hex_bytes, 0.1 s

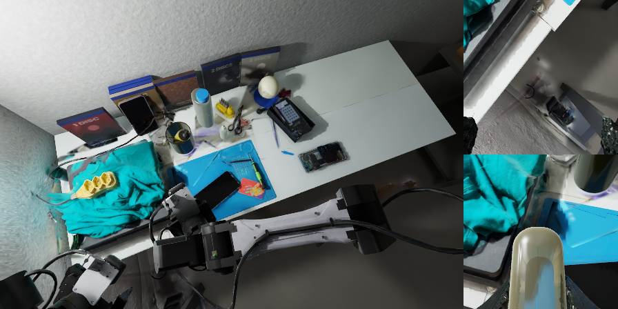R -125 618 72, -44 70 56, 82 6 57, 31. L -265 578 -101, 17 94 29, 86 0 -51, 88. Camera 768, 1 94 33, 100 -1 0

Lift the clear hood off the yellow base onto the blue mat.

7997C38487F1804811FFF80080080080080080010F
